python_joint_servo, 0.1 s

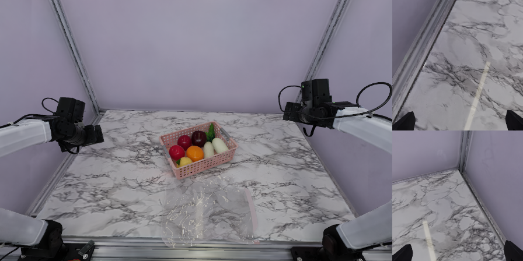R joints 9 83 68 -23 27 15, 421 -412 234, 76 -35 -54, -37 -93 6, 93. L joints -3 77 53 -29 -14 -21, 354 420 137, 60 21 -77, 38 -93 4, 93. Camera -174 3 648, 76 -1 -65, 1 -100 2
right.servo_j([0.157, 1.446, 1.179, -0.398, 0.475, 0.268])
right.gripper.move(0.093)
left.servo_j([-0.055, 1.353, 0.923, -0.501, -0.250, -0.371])
left.gripper.move(0.093)

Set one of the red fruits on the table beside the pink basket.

left.servo_j([-0.255, 1.358, 1.057, -0.620, -0.193, -0.256])
